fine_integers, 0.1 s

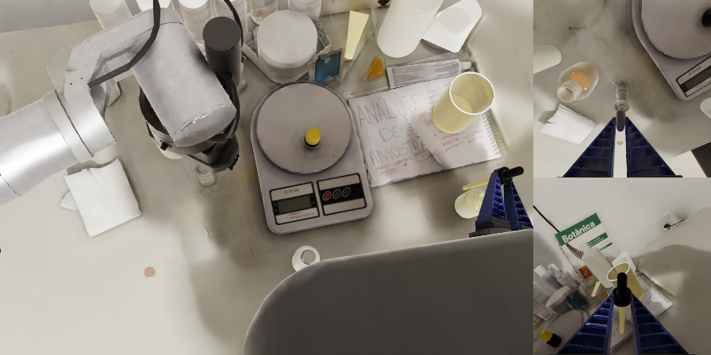R 249 -301 154, 97 -23 -12, -26 -84 -47, 22. L 353 100 117, 0 1 -100, -59 -81 -1, 14. Camera 139 37 895, 21 -3 -98, -16 -99 0
24896,-30093,15379,-20804,8000,-19584,2200,35264,10017,11677,-29793,9752,-26,1366

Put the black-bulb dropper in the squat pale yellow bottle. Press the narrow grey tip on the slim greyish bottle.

24355,-30215,15195,-21145,5582,-20130,0,35263,10009,11675,-29794,9726,-34,0
